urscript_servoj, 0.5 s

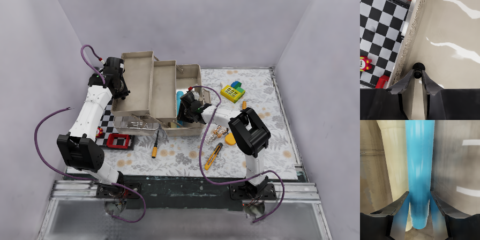R joints 40 113 72 -9 3 45, 366 23 43, 54 37 -76, 2 -90 -43, 31. L joints -8 90 92 -56 -17 -24, 378 291 229, 59 22 -78, 37 -93 2, 12. Camera -190 -3 947, 52 3 -86, 1 -100 -2
servoj([0.6976, 1.9667, 1.2638, -0.1559, 0.0576, 0.7938]) # right
rq_move(168) # right
servoj([-0.1367, 1.5752, 1.5999, -0.9814, -0.3021, -0.4149]) # left
rq_move(222) # left

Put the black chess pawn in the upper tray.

servoj([0.6975, 1.9660, 1.2565, -0.1380, 0.0367, 0.7966]) # right
rq_move(255) # right
servoj([-0.1353, 1.5700, 1.5817, -0.9844, -0.3083, -0.4186]) # left
rq_move(255) # left
